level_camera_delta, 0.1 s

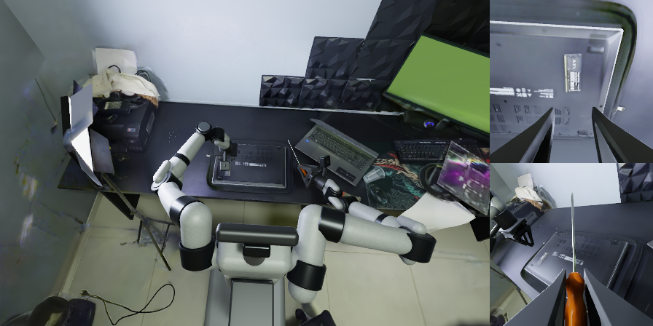R 254 971 573, -61 24 76, 78 37 51, 19. L -73 1065 669, 0 100 2, -100 0 0, 38. Camera 1191, 1 85 52, 100 -1 0

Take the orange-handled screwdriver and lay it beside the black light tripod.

R481522497504498519481 L500500500500500500501
